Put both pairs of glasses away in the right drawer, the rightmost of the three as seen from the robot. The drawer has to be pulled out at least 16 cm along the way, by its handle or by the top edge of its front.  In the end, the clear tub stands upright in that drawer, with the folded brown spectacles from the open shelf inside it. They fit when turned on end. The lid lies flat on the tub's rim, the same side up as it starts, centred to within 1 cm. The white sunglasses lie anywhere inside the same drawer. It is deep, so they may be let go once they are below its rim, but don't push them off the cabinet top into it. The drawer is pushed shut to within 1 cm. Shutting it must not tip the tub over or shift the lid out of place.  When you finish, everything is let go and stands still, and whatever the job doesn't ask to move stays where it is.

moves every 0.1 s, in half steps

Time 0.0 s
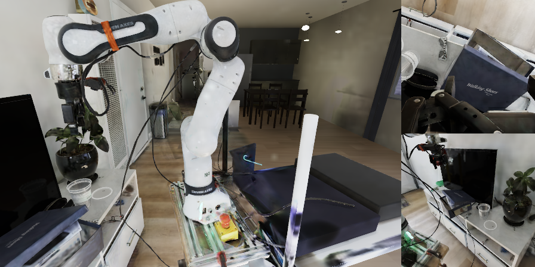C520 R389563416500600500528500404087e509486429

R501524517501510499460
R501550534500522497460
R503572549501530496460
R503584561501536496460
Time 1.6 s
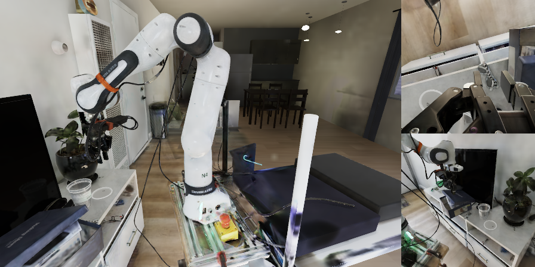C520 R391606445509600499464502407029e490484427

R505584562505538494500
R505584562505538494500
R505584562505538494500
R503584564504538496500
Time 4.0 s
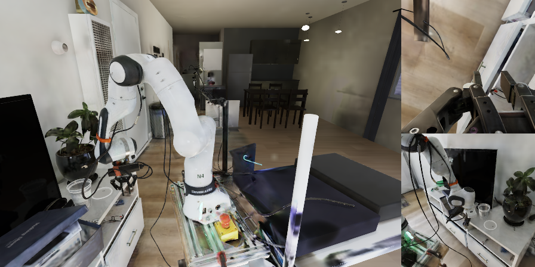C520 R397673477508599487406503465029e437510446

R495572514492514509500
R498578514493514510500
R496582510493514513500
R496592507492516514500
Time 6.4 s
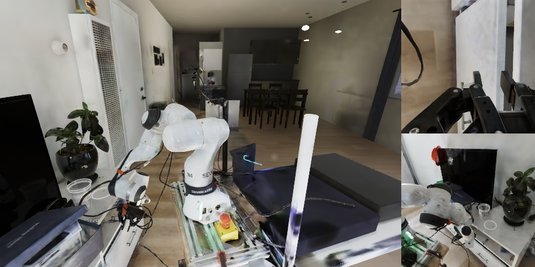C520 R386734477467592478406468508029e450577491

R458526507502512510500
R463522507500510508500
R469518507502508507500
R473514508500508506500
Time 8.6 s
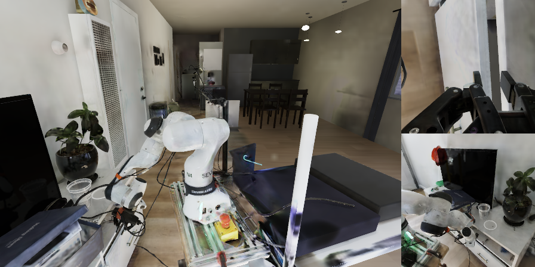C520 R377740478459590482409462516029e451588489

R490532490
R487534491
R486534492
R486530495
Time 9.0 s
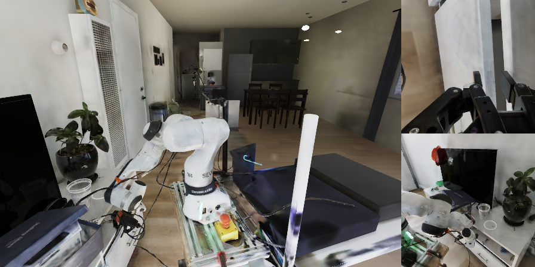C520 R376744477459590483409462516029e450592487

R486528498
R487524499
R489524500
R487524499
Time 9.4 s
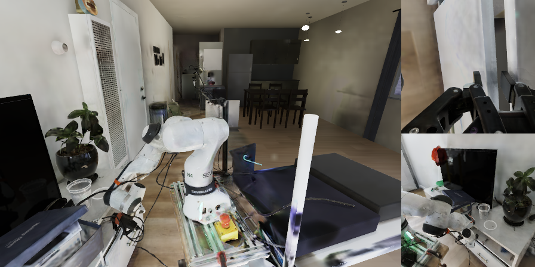C520 R375747477459590483409462517029e449595485

R486524500
R490520499
R496516499
R501514499
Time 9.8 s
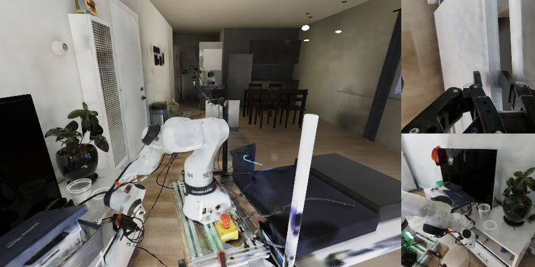C520 R375748477459590483409462517029e449596485

R510514498
R517514497
R525514496
R534514496497498497500
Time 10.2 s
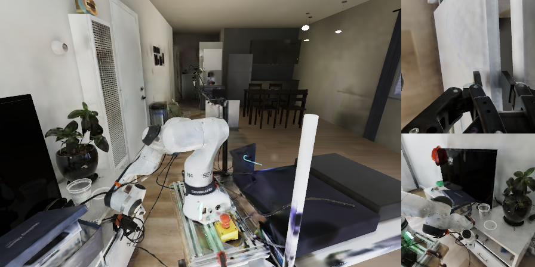C520 R375749477459590483409461516030e450597485

R545514496497498494500
R558514494498496490500
R572514494500494486500
R587512492499492480500
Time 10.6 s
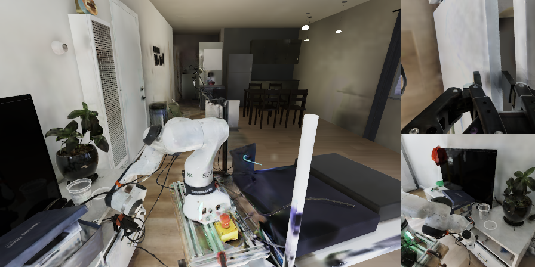C520 R376749477459590483409462516030e450596485

R602512491501492473500
R616510491500490467500
R623508489499492463500
R631504489500490459500
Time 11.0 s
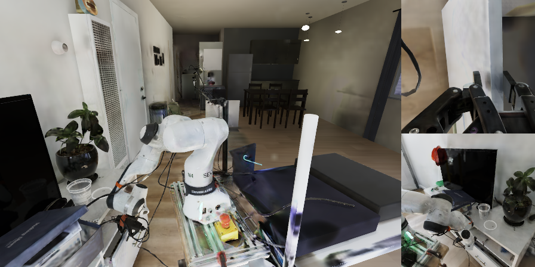C520 R384750476466593483406468514030e447593485

R634500489499490458500
R500500500500500500500
R500500500500500500500
R493498502
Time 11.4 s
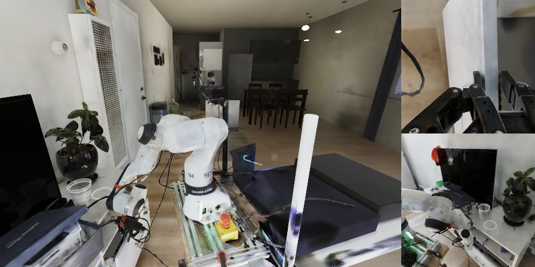C520 R386751475470594483405472513030e445592484

R503502506
R502500504
hold
hold
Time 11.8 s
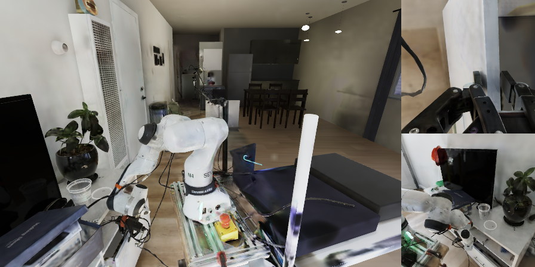C520 R386751476469594483405472515030e446592484

hold
hold
hold
hold
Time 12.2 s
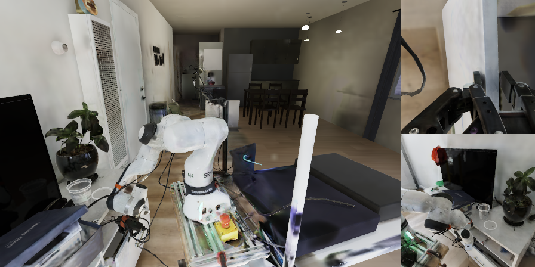C520 R386751476469594483405471514030e446592484

hold
hold
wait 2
R520500499500500494500
R538500497500498486500
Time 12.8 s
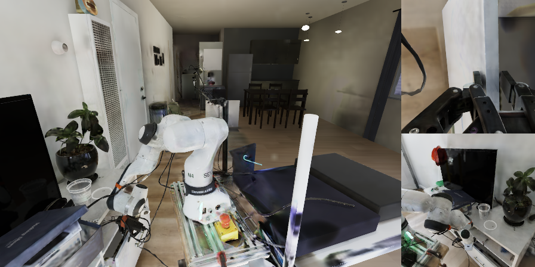C520 R387751476469594483405471513030e446592484

R558498497499496480500
R571496495501494476500
R580492493499494472500
R595490493499496469500
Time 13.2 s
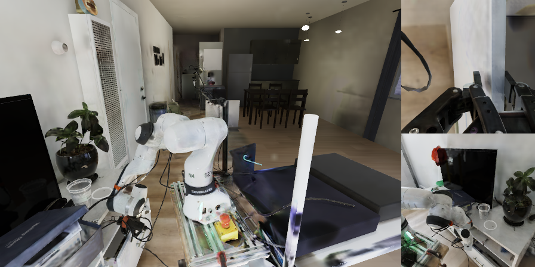C520 R391751476475596484403477511030e442590482

R603490493499496466500
R609490492497498465500
R610488491497498465500
R609486492497498465500
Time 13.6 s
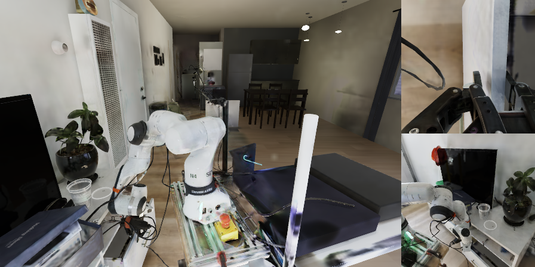C520 R401752475487598483401489508030e435585477

R605482494498498468500
R602480494498500468500
R597478496499500469500
R596476497499500469500
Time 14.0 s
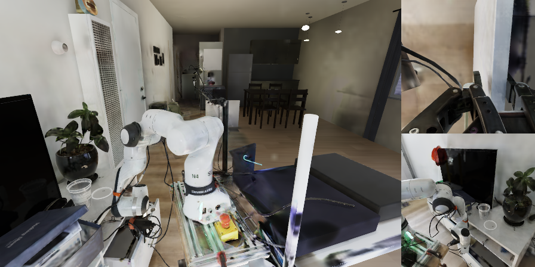C520 R410753474498598483400499505030e429583472

R590474497500500470500
R583474499499502472500
R574472498499502475500
R557472501499504480500
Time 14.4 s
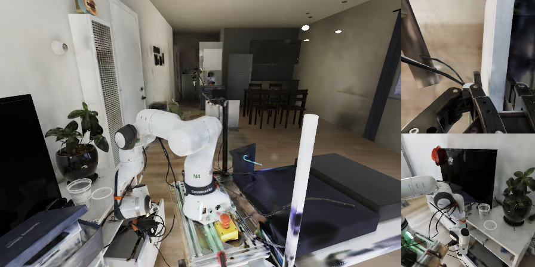C520 R420753473509598483401510503030e425581466

R548472501501504482500
R542472502501504484500
R542472502501504484500
R542472502501504484500
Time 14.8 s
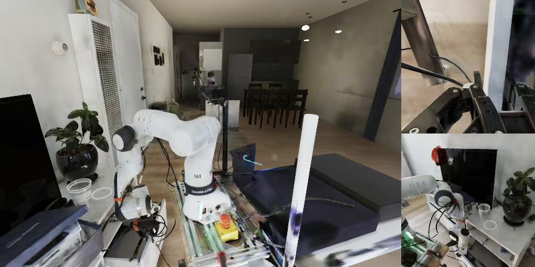C520 R423752473513598483401514502030e423581463

R542472502501504484500
R545472501501504484500
R538472503500504486500
R533472503500504489500
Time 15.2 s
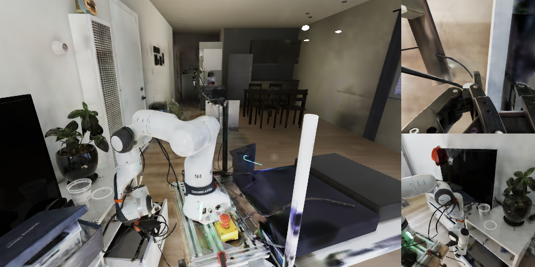C520 R426752473517597484401517502030e422581461

R527472503500506492500
R523474502500506492500
R521474504500506492500
R521474504500506492500
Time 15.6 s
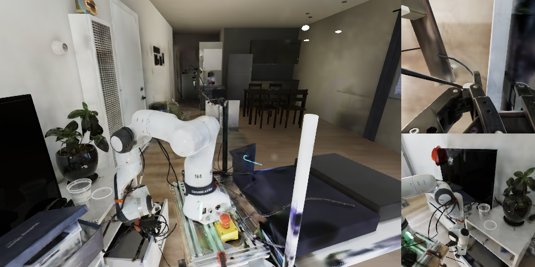C520 R427752473517597483402518502030e422581461

R519474504501504493500
R516474504501504493500
R511476502
R509480503
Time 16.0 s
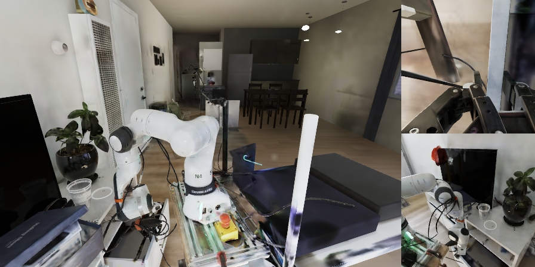C520 R429750473520597483402520504030e421579460

R504486501
R501492501
hold
hold
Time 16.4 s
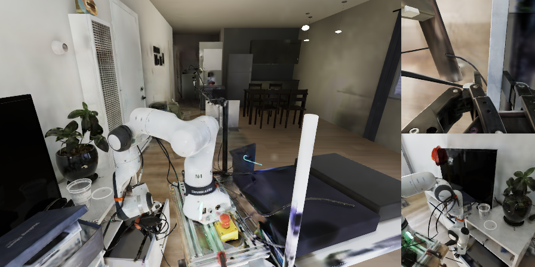C520 R429749473521596483402522504030e420577459

hold
hold
R487460502499498501536
R476416502500498503536
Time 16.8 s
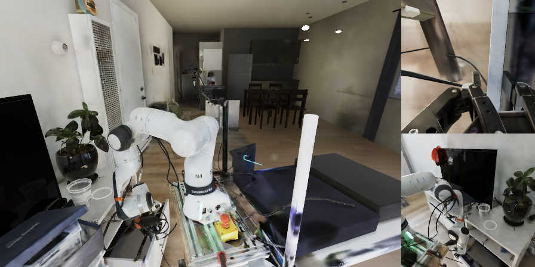C520 R429748473521596483402522504032e420577459

R459400514497484509534
R440398523495470514524
R434424529494458519514
R440450534492450520505
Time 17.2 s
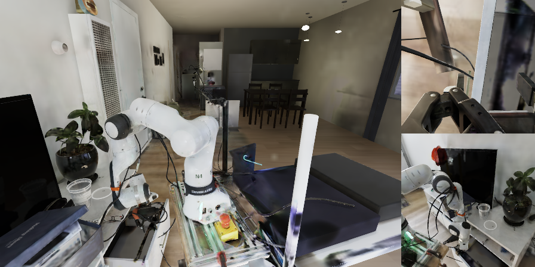C520 R423734477518597485402517492066e419564459

R446472537491446522500
R447486538491446524500
R442490541489446526500
R435492543492446529500
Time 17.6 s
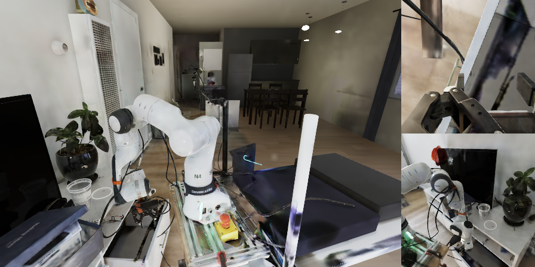C520 R420731482515598484406509467066e423560465

R426492546494446530500
R421492549494446530500
R418494549495446531500
R418494552495446531500
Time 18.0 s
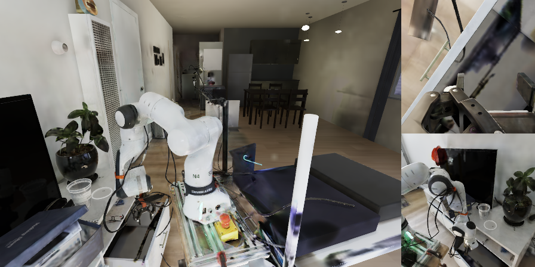C520 R415729487510598483415499447066e427558471

R418494552495448531500
R418492555498448531500
R415492552500448533500
R415490549502448532500
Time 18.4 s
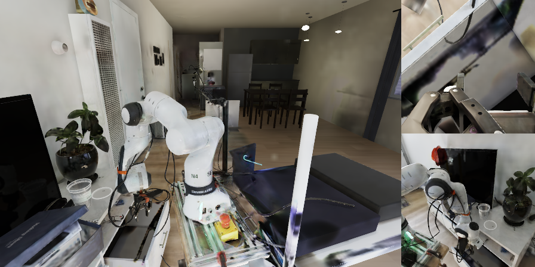C520 R408728492503598482432489428066e432558477

R414490548507448534500
R412490547510450536500
R411490545515454539500
R409490544520456540500
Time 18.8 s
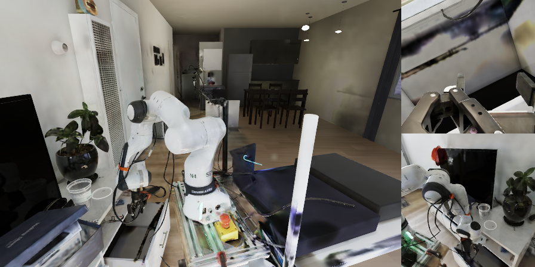C520 R399725496494598484456482412066e438558483

R411492540524460542500
R413494534528462543500
R431498526524474533500
R436498522522478532500
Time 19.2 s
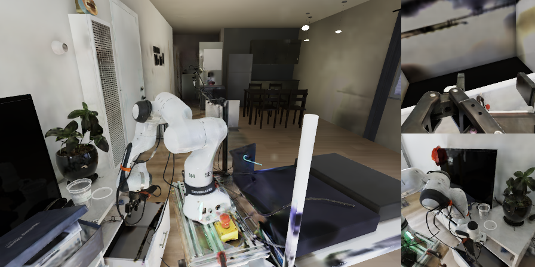C520 R392724498482598491474486404066e442560487

R437496523522480532500
R436492525522480532500
R447492524516486526500
R451492526516488524500
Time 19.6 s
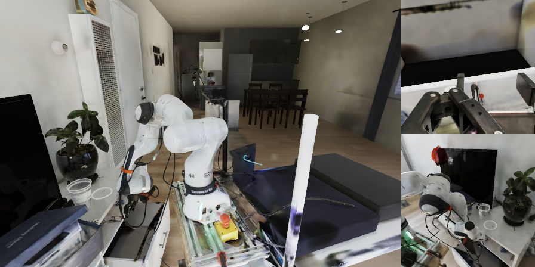C520 R387723498474596495484491402066e444564488

R450490527516490524500
R448490526518488525500
R448490526516488526500
R448490526516488526500
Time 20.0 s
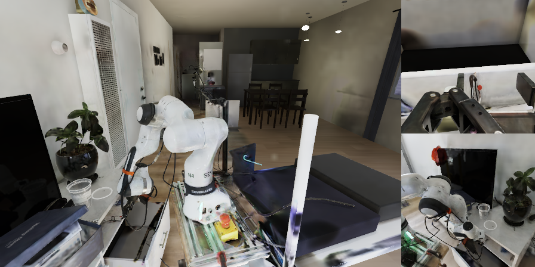C520 R384723498468595498490495401066e446566489

R456490527513492524500
R460492528512496519500
R464492529510498515500
R464492529510500515500
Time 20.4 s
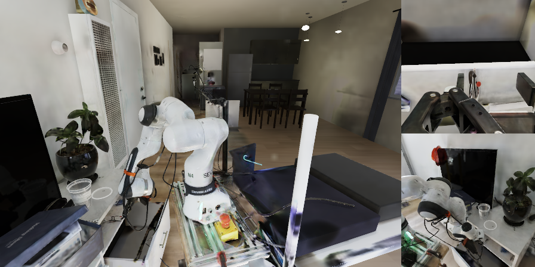C520 R383723498465594499493497400066e447567491

R464492529509500514500
R465492528509500514500
R471496525506500511500
R481500520503500508500
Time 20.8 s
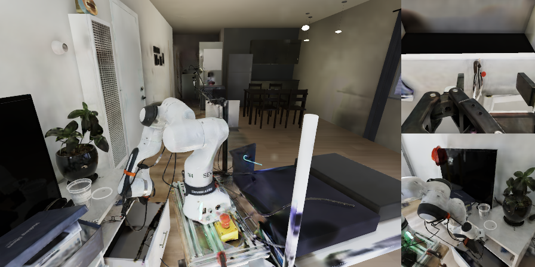C520 R380721501461592502493499400066e448569491

R491504513
R496504504
hold
R498500496
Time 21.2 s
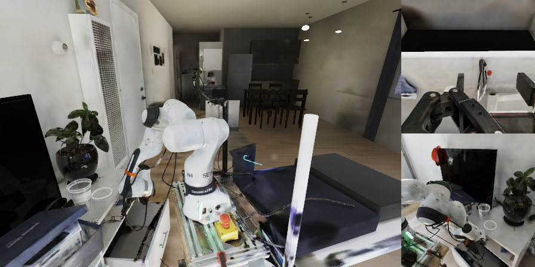C520 R379722502459591503493500400066e450571492

R498498496
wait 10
R504498501
R504498501
R504498501
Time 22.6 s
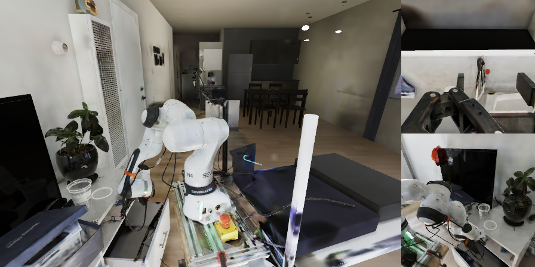C520 R378722502459591502493500400066e450571492

R490516502502500513484
R477536501502500530484
R479536502502502530486
R475550506501506525500
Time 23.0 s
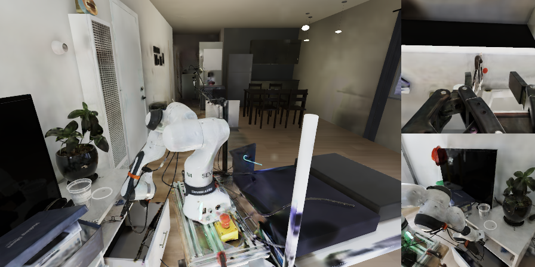C520 R377724501452588502496500400049e454577494

R469552512501508520500
R456546511502506516500
R454540511502506513500
R461534510500504511500
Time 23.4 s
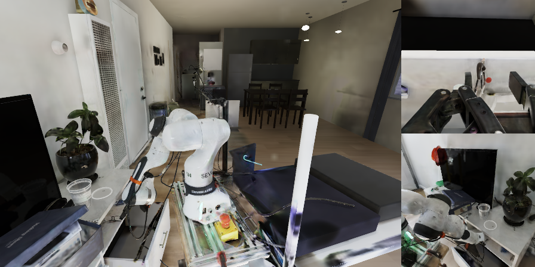C520 R374729501448585502495500400049e458586494

R468532508502504510500
R473532508500504508500
R476530508499504507500
R478530506500502506500
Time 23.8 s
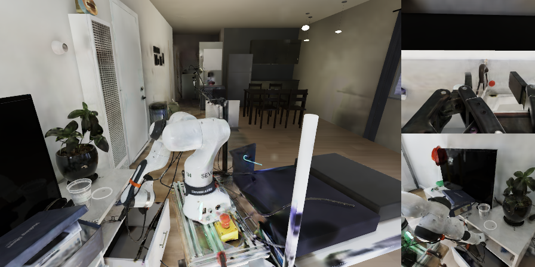C520 R372732502446584503494500400049e458590492

R478528506500502506500
R482522505500502506500
R485518505
R489514503
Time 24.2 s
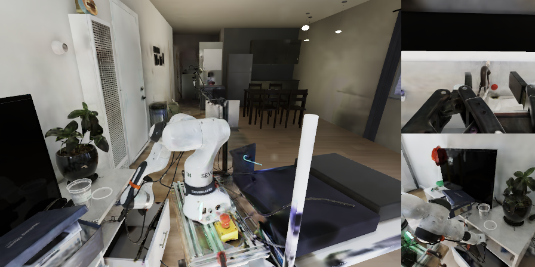C520 R370734502446584503494500400049e458593491

R489512503
R490512502
R490510502
R493510502
